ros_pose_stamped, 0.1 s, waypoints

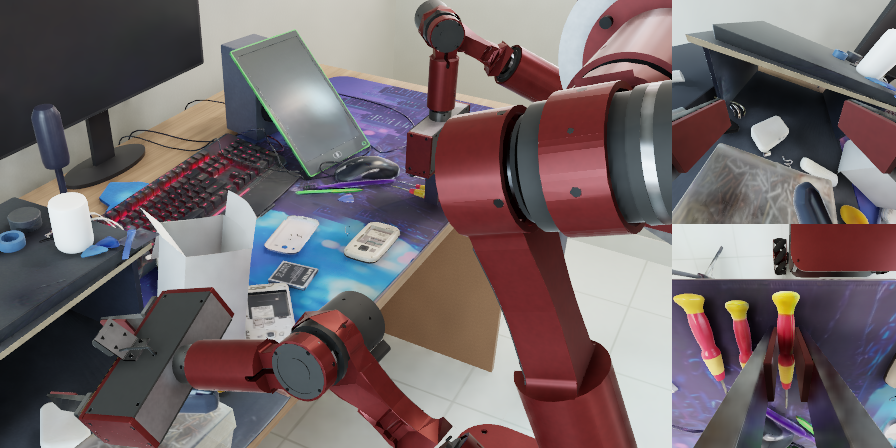R 393 -292 24, 0 0 -100, 0 100 0, 12. L 467 432 147, 93 3 -38, 14 -95 28, 92. Camera -88 859 716, 44 -73 -52, -86 -51 0
right_pose: {position: {x: 0.3934, y: -0.2917, z: 0.0241}, orientation: {x: 0.000, y: -1.000, z: 0.000, w: 0.001}}
right_gripper: {position: 0.0123}
left_pose: {position: {x: 0.4670, y: 0.4317, z: 0.1466}, orientation: {x: 0.819, y: 0.138, z: 0.552, w: 0.076}}
left_gripper: {position: 0.0915}

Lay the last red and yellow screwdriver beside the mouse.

right_pose: {position: {x: 0.3936, y: -0.2916, z: 0.0155}, orientation: {x: -0.005, y: -1.000, z: 0.000, w: -0.001}}
right_gripper: {position: 0.0000}
left_pose: {position: {x: 0.4677, y: 0.4332, z: 0.1498}, orientation: {x: 0.818, y: 0.138, z: 0.553, w: 0.076}}
